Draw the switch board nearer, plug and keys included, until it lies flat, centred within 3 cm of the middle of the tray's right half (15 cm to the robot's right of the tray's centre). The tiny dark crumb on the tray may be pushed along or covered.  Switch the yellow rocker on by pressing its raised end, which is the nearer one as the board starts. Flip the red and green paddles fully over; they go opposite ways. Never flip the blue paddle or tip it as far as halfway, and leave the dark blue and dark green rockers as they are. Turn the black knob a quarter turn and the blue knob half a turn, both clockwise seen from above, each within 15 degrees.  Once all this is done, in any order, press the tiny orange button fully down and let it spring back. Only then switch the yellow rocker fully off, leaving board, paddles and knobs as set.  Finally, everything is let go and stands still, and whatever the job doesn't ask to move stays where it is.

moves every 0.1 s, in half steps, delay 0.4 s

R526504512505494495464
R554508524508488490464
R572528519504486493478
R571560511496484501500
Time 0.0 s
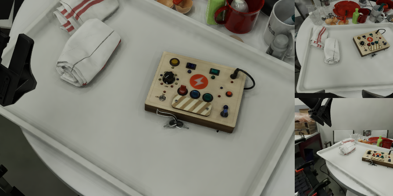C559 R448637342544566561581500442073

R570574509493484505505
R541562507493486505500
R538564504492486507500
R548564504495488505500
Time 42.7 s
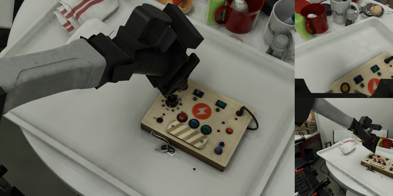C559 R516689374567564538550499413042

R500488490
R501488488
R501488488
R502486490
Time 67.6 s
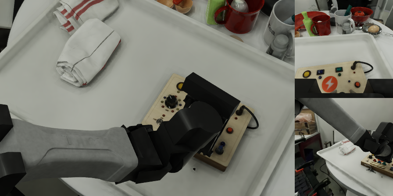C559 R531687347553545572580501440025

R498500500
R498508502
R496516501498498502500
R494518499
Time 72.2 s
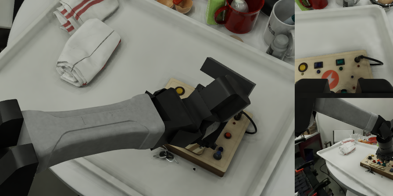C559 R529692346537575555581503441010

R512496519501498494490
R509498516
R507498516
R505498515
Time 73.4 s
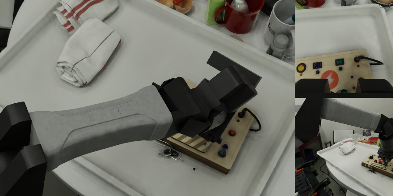C559 R531693347537577551580501440010

R497498503
R497498503500498500516
R497498503500498500516
R497498503500498500515
hold
R504498493
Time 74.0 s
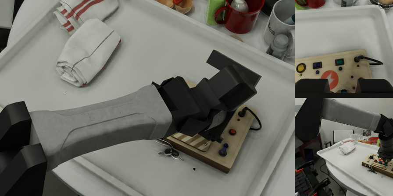C559 R531693348538577551580500441010

R506498489
R506498491
R504500493
R503478497504508501500
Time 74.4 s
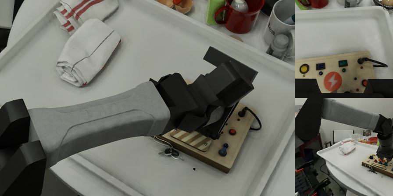C559 R530693350537577552581500442026

R505452497508514500500
R511422498513518495500
R516392499517522489500
R527386498518524483500
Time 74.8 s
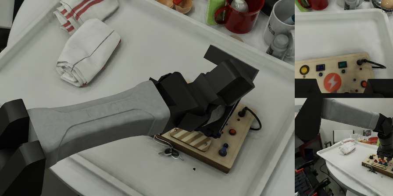C559 R531692350538576552581500442026

R534384493517528479500
R536408483515538479500
R535442471514546484500
R526476463510552490500
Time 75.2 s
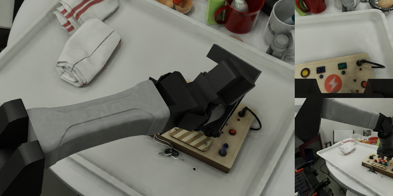C559 R532689351540575553579502438026

R521494458509554496500
R511498457506550499500
R507488467505542497500
R506480473505534495500
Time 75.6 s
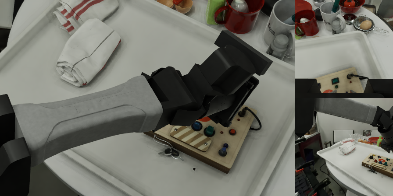C559 R539680352556564553570499428026

R503468478503524495500
R499466484503518497500
R497466487503512497500
R494472490502510498500
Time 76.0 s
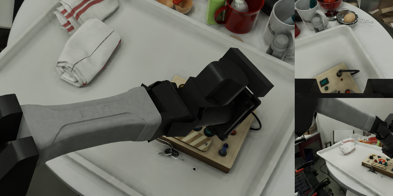C559 R542688347566563541553500415026

R492476490502508500500
R491480492500508500500
R491482492500508500500
R491482492500508500500
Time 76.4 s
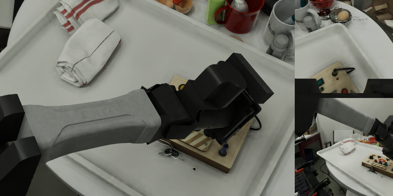C559 R542689346567564538550499413026

R491480492500506500500
R491482494500506500500
R491482494500506500500
R491480494
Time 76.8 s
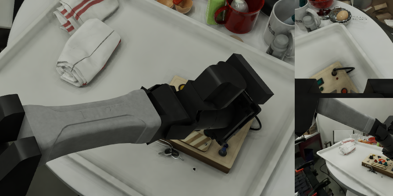C559 R542689346567564537549499413026

R494474499
R500468502
R501472504
R501486504
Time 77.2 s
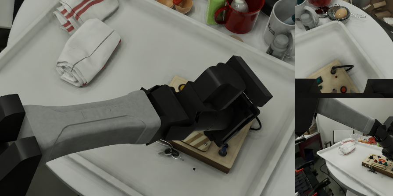C559 R541690344567565535547499412026

R499502504
R498512502
R498512502
R498512500
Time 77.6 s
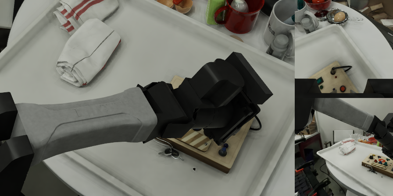C559 R541686344569563535546499411026

R500512500
R500512500
R500510500
R500510500
R500510500
R500510500
R500510500
R500510500
R500510500
R500510500
R500508500
R500508500
R500512500500500502474
R502516500499500504474
R504520501499500504489
R509516504
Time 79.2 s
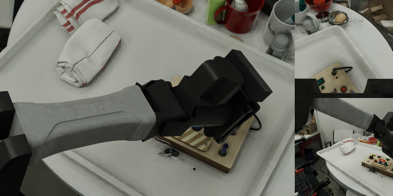C559 R541685345569563536546499411026

R511502504
R513494507502500498500
R517492508
R517492508
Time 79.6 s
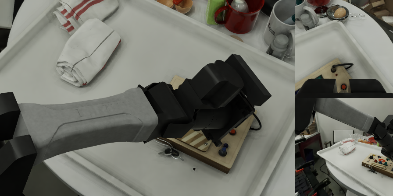C559 R540690344567566534546499411000

R515496507
R513498507
R513494505
R509490504
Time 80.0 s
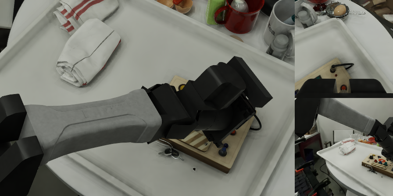C559 R541691345566566534546499411000

R509486504
R509486504
R509486504
R507488504
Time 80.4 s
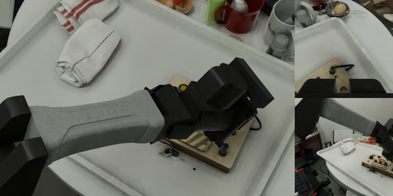C559 R542693345566567534546499411000

R504494501
hold
hold
hold
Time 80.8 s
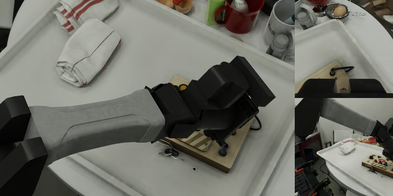C559 R543691346567566535546499411000

R500506498500500502500
R499512496
R499518496497500503500
R497522495
R497518495
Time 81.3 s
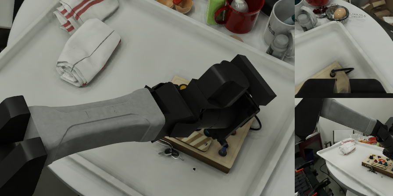C559 R543691346567565535546500411000

R497516495497500503500
R497518495
R497520495
R495524495
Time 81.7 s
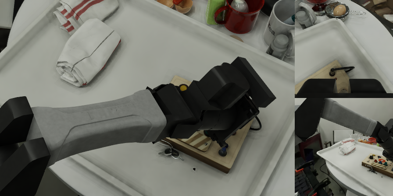C559 R543693346566566534546500411000

R495528495497500505500
R495528495
R495528495
R493528494
R493528494
R493528492
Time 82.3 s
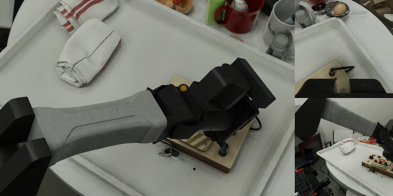C559 R543693346566567534546500411000

R493526494
R493526494
R493522494
R493522494
R495492495500500498500
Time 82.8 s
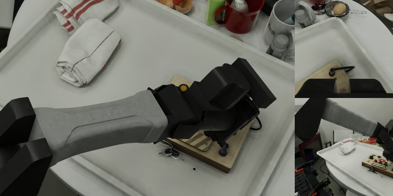C559 R543694346566567534546500411000

R499464496504500493500
R499422494507500487500
R497380493508500483500
R497356495508500481500
R502336498511500476500
R508346502511500476500
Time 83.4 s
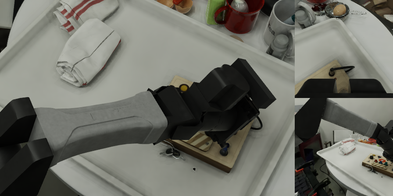C559 R543694346567566535546500411000

R505358505511502478500
R500374508510502480500
R486394528510502482500
R472404543508502483500
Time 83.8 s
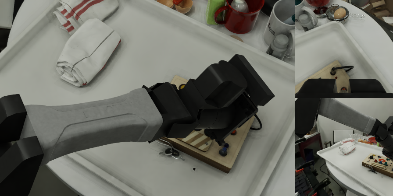C559 R542688346568564535546500411000

R457412566507500485500
R448416581507498487500
R457412568507500485500
R462412561507502485500
